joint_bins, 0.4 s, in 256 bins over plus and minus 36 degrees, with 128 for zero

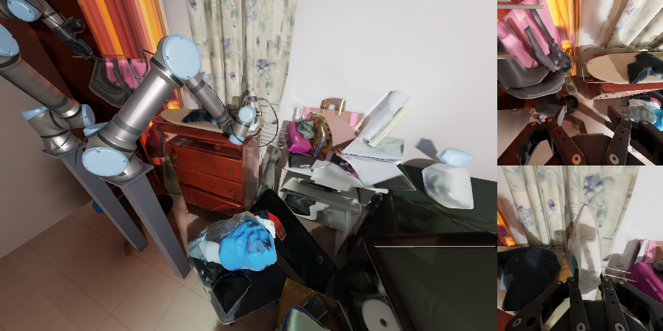R joints -124 -139 -99 28 140 -23, 647 -618 124, 90 31 -30, 32 -95 0, 36. L joints -47 -55 -111 -86 72 40, 374 324 411, 45 -3 -89, 0 -100 4, 87. Camera -313 -1048 492, 72 34 -60, 42 -91 -1

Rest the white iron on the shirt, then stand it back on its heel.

126 123 129 138 131 134 0 128 128 128 128 128 128 254
